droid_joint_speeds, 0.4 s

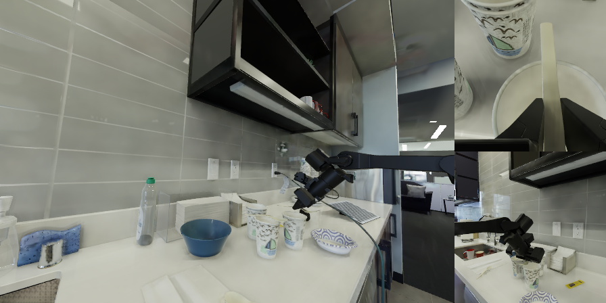R joints -9 107 109 -50 -11 -11, 498 -48 146, 68 8 -73, 11 -99 0, 8. Camera 225 553 294, 75 -66 8, -66 -75 6

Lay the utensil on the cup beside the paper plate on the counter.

[0.13, -0.17, -0.19, 0.04, 0.00, -0.01, 1.00]
